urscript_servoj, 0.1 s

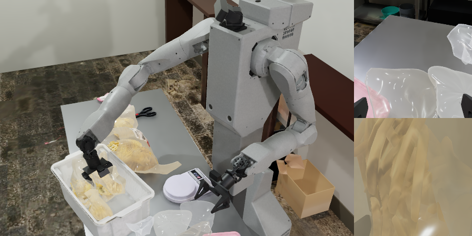R joints -50 -37 66 64 6 -22 77, 639 -214 74, -15 25 -96, 99 -3 -16, 84. L joints -30 3 4 -126 3 27 1, 448 252 183, 93 1 -37, 1 -100 -1, 89. Torso joints -135. Base. Head -42 63. Camera 1209 1013 1315, -52 -64 -56, -77 63 0
servoj([-0.8713, -0.6411, 1.1442, 1.1179, 0.1037, -0.3900, 1.3406]) # right
rq_move(18) # right
servoj([-0.5316, 0.0473, 0.0624, -2.1954, 0.0549, 0.4706, 0.0182]) # left
rq_move(3) # left
set_torso([-0.135])
set_base([0.000, 0.000, 0.0000])
set_head([-0.7309, 1.1003])

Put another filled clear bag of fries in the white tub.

servoj([-0.8713, -0.6399, 1.1442, 1.1179, 0.1037, -0.3900, 1.3406]) # right
rq_move(16) # right
set_base([0.000, 0.000, -0.0001])
